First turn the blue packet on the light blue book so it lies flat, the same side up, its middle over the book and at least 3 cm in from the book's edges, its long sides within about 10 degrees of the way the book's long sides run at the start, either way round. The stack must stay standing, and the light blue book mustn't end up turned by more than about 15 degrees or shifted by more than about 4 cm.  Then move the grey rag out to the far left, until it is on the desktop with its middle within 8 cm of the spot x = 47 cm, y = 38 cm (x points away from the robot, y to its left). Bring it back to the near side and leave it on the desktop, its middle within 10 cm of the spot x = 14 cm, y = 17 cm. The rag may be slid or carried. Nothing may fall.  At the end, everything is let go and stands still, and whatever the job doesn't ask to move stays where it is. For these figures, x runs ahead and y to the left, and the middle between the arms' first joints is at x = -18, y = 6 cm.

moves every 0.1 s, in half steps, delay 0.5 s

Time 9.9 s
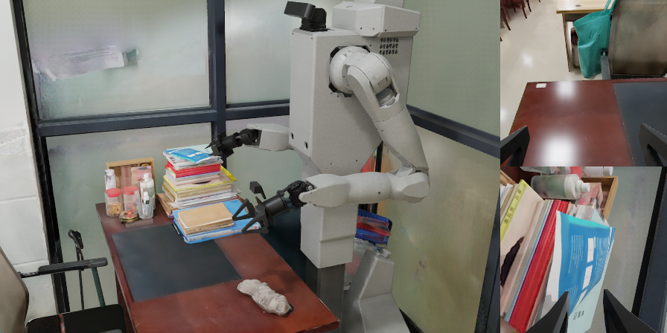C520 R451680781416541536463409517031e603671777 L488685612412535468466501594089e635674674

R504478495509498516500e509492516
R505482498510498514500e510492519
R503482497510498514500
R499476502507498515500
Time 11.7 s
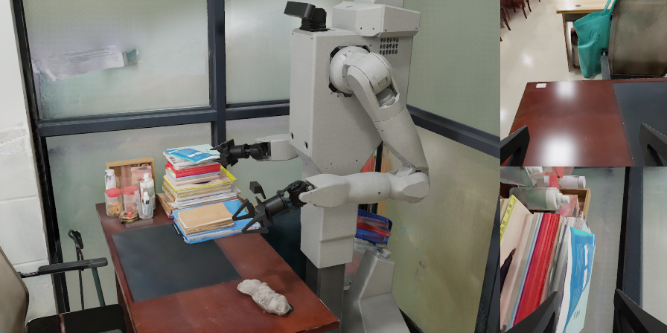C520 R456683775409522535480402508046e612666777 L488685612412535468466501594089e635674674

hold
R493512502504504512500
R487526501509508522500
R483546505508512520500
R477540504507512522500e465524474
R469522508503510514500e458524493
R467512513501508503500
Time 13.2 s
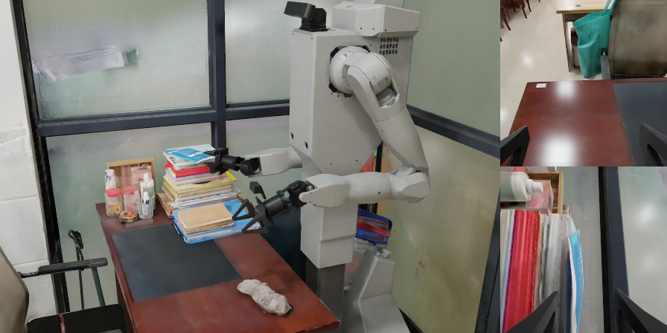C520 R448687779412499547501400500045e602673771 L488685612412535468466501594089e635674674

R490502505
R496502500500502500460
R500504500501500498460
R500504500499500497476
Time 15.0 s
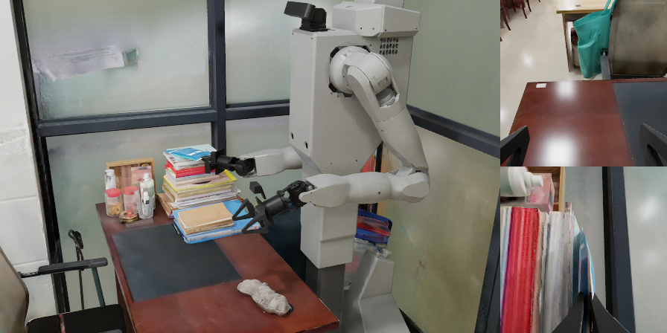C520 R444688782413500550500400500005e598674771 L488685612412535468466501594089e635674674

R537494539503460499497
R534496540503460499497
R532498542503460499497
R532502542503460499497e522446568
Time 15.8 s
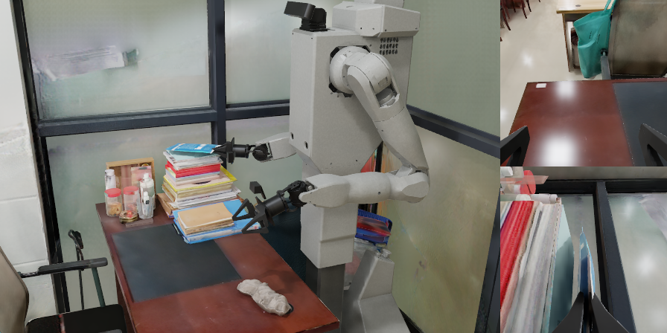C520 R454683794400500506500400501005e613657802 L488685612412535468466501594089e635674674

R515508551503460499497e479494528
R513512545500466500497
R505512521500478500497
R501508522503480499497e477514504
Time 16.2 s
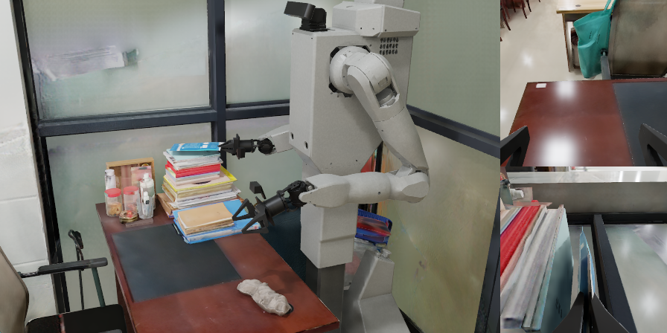C520 R460684803403499477500400501004e615648814 L488685612412535468466501594089e635674674

R503500520499478502497e477520500
R501508526497482501497
R499510521500486500497
R497502509503490499497
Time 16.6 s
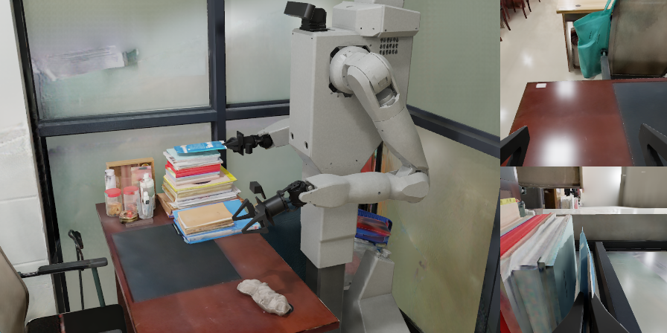C520 R463686812411501453499400500004e612645823 L488685612412535468466501594089e635674674

R499502504500494500497
R501510503
R501512503500496500497
R499516502500494500497
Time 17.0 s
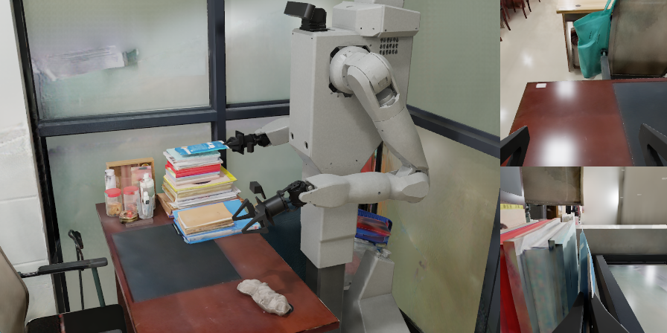C520 R464687817418500442500400500004e607646825 L488685612412535468466501594089e635674674

R497510501
R496506499
R498504499
hold
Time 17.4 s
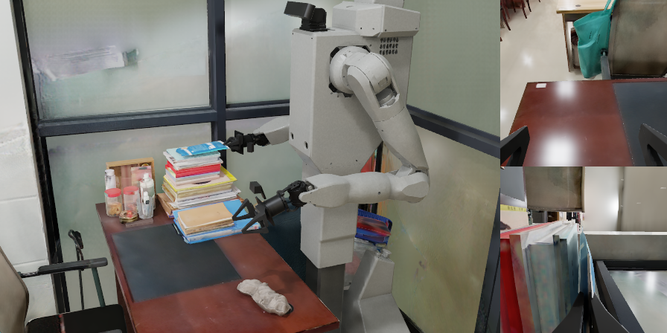C520 R464688819421500439500400500004e605645828 L488685612412535468466501594089e635674674

hold
hold
R501502498501500498540
R501502498501500498540
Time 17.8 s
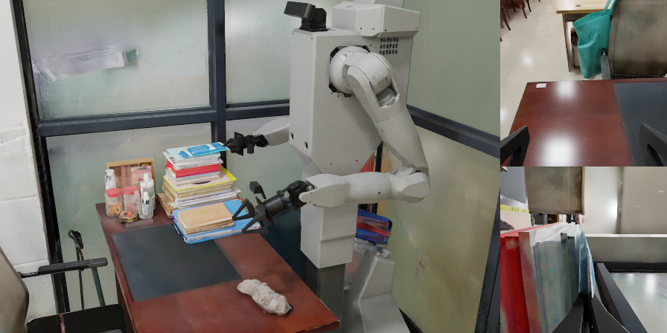C520 R464689819422500437501400500004e603645829 L488685612412535468466501594089e635674674

R500500500500500500532
R502500501500500500512
hold
hold
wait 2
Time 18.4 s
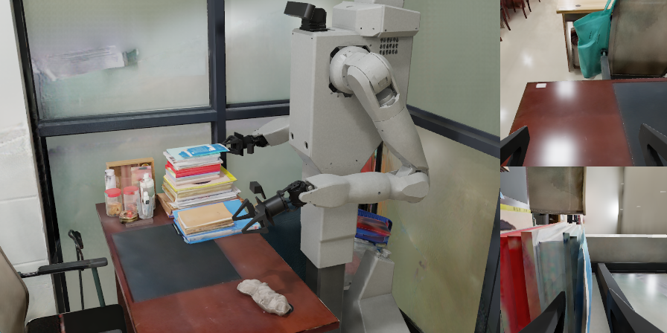C520 R464689819422500437500400500039e603645829 L488685612412535468466501594089e635674674

R522500508500502500500
R544500514500504500500
R557504519500506500506
R564508524501508498506
R557486519501510498518e557488461
R551464517501512498516e562488453
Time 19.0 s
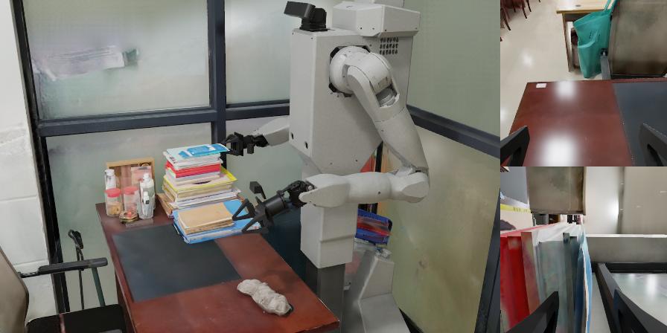C520 R464689819422500437500400500045e604645829 L488685612412535468466501594089e635674674

R540436506497512501533
R533424502498512499526
R522450499500506500514
R511482498
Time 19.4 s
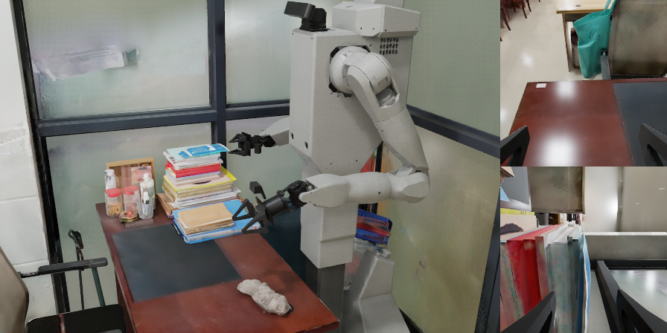C520 R474689822420500440500400500054e611642826 L488685612412535468466501594089e635674674

R503510497
hold
hold
hold
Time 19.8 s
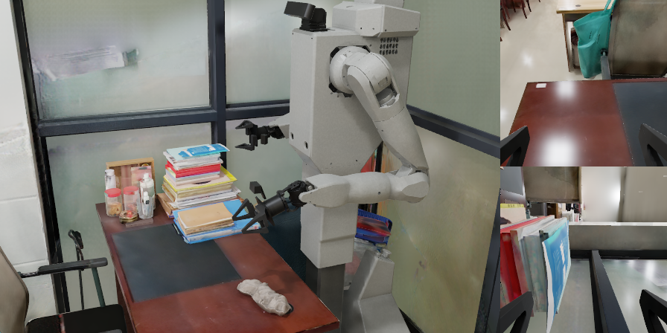C520 R480679823416501445499400499088e621640818 L488685612412535468466501594089e635674674

L513522500497512490500
L524544498494524481500
L532556495491532473500
L536558488489530472500
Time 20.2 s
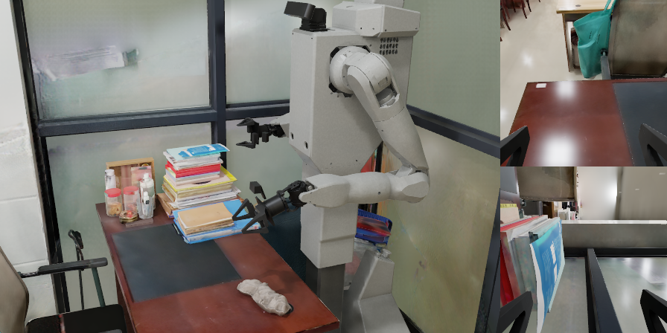C520 R481675823416499446501400501090e623641815 L488685612412535468466501594089e635674674

L531550490489530472500
L529550491491530473500
L527546491490530475500
L526544493490530475500
L525540496490530475500
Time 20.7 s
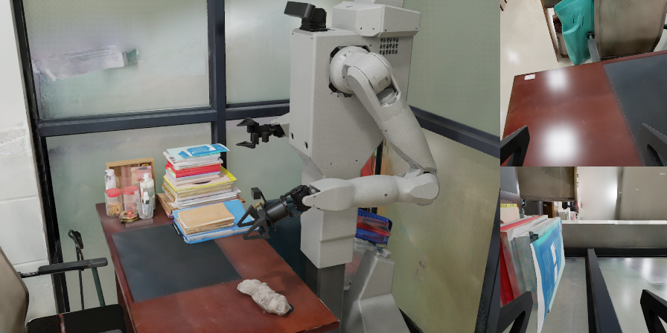C520 R481675823416499446501400500090e623641815 L491692614413545481483507598089e641672661

L522540499490532475500
L518536496490532475500
L518534492488530474500
L516530491488530474500
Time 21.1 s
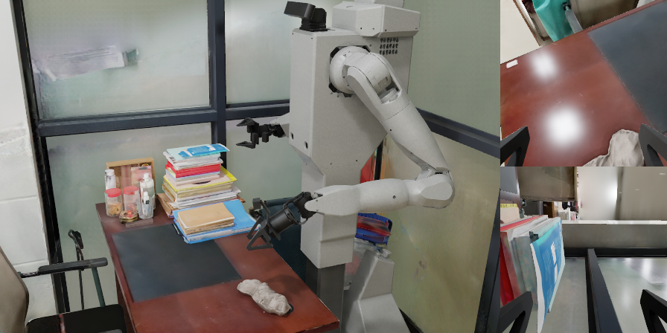C520 R481675823416499446501400500090e623641815 L497702612420559496506514599089e646667642

L517530494490532475500
L515528488489532477500
L514526486489530477500
L513524488490530475500
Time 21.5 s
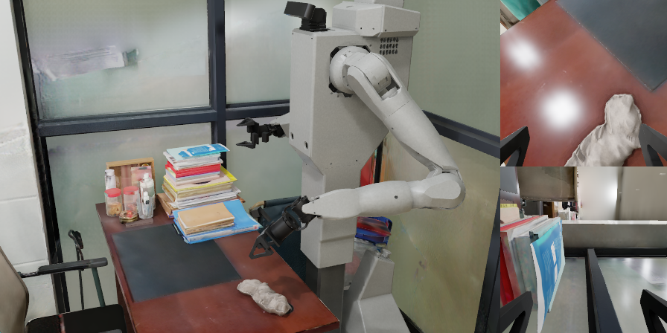C520 R481675823416499446501400500090e623641815 L502710613432573509530516594089e646661623

L510520489489528477500
L502508484492516488500
L499506485493514489500
L508514496495518485500
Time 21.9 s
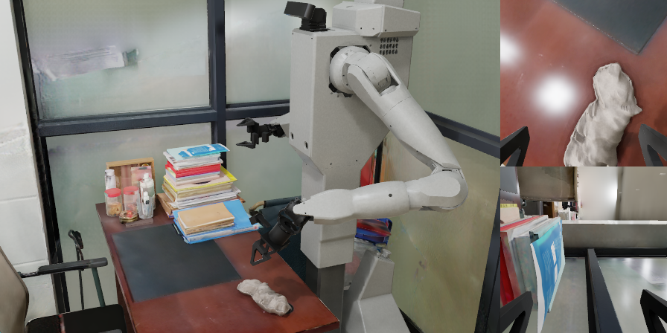C520 R481675823416499446501400500090e623641815 L505716614449584518553514584089e640654605

L507514498495520485500
L497502486494510493500
L496502488495512492500
L507510498497518486500
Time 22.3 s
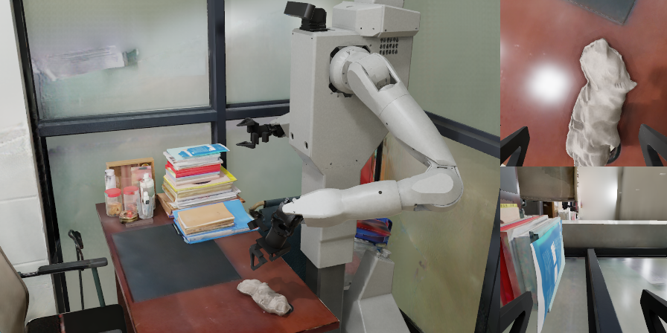C520 R481675823416499446501400500090e623641815 L507720612464591521568510573089e633648593

L509514499495520485500
L496502488494512493500
L492496488
L497498497
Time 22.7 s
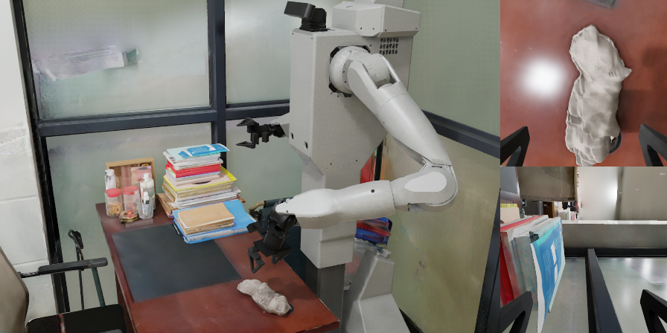C520 R481675823416499446501400500090e623641815 L508722612473594521575506566089e628646588

L504504501
L504504501
L504504501
hold
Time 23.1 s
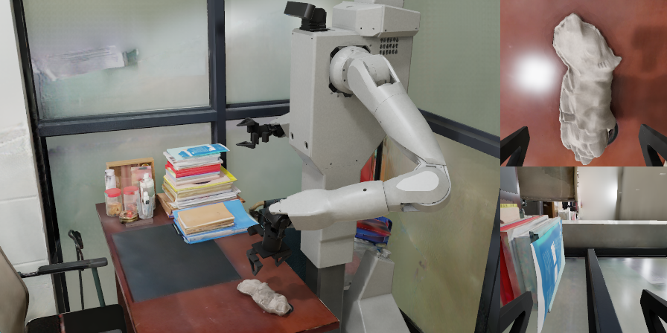C520 R481675823416499446501400500090e623641815 L510724612484596521582501557089e623645585

hold
hold
L502530505
L503560510
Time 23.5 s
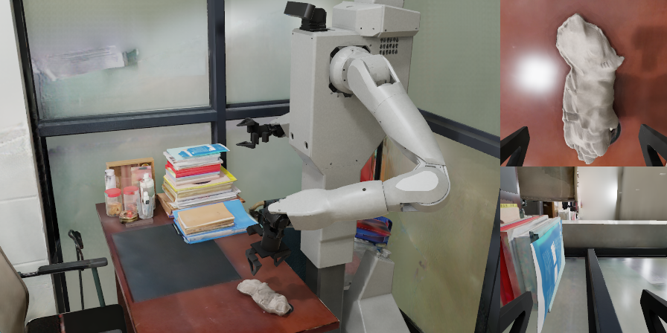C520 R481675823416499446501400500090e623641815 L510724612484596521582501557089e622645584

L501560513
L498556516
L493552506
L493538502
L495532502
L493530502
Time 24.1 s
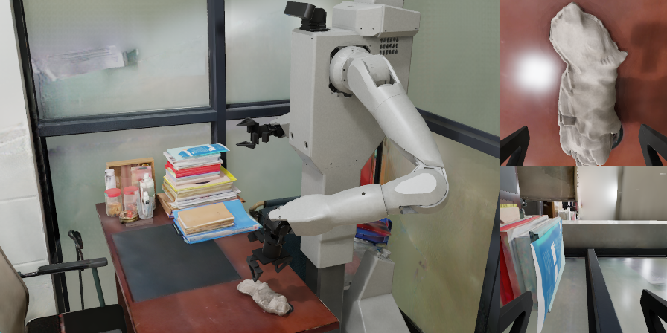C520 R481675823416499446501400500090e623641815 L511732612486597521582500557089e622647586

L491528501
L494518500
L496514500
L494514500
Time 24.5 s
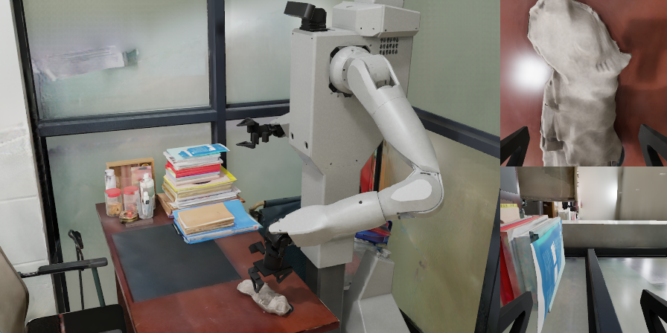C520 R481675823416499446501400500090e623641815 L512742614486597521582499557089e621652591

L494516500
L496514500
L496514500
L497514501
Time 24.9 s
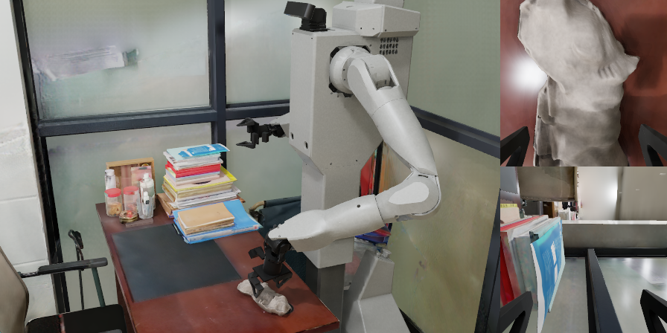C520 R481675823416499446501400500090e623641815 L512746614486597522582499557089e620654593

L497512503
L497506503500502500494
L495502502500502500494
L496500500499500502488
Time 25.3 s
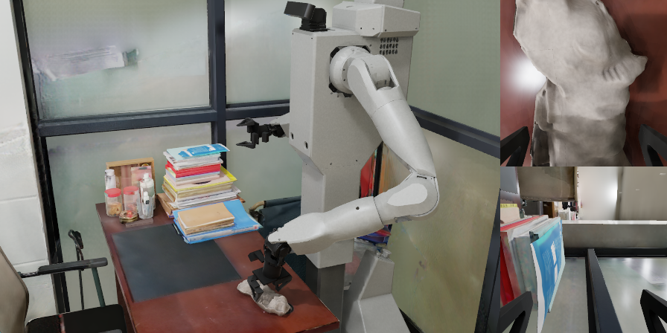C520 R481675823416499446501400500090e623641815 L511749614485597521582500557089e619655594

L499502502500500500488
L497500501500500500488
L498500499500498500488
L502502501500498500494
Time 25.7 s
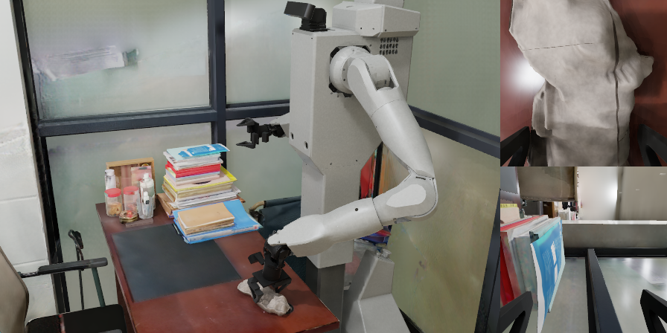C520 R481675823416499446501400500090e623641815 L511751614485597521583500556086e619656594

L500502500500500500494
L500500500500500500494
L500500500500500500504
hold
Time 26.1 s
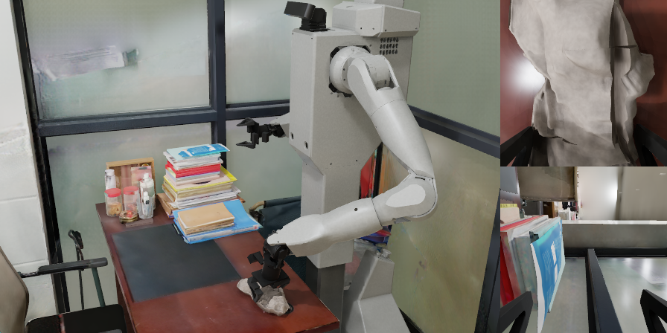C520 R481675823416499446501400500090e623641815 L510751614485597521583500556082e618656594

hold
L473498486
L447494472
L427492460
L447492470
L452494474
L446498473
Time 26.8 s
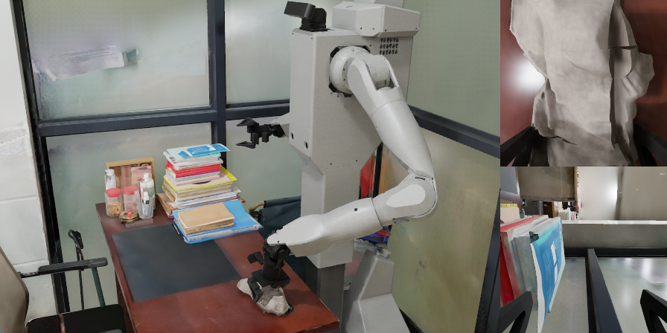C520 R481675823416499446501400500090e623641815 L510751614486597522583500556082e617656594

L427496467
L442494472
L449494477
L448498474
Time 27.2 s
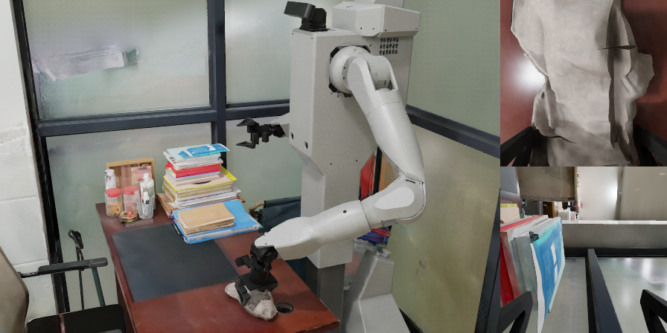C520 R481675823416499446501400500090e623641815 L500750608485597521582501557082e610658594

L428498463
L447498472
L451498476
L450504473500500500504
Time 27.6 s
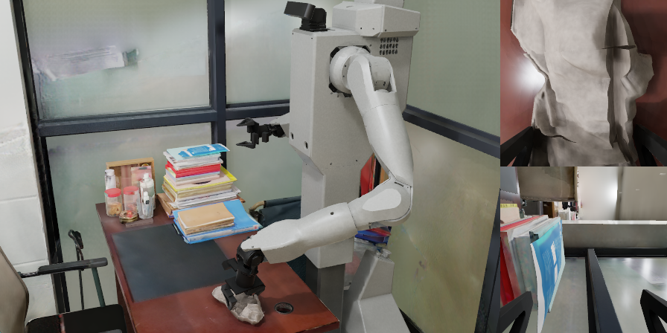C520 R481675823416499446501400500090e623641815 L490750602485597521582501557081e600660595

L435506463
L454504474497500503504
L459504478497500501504
L451504476501502498504
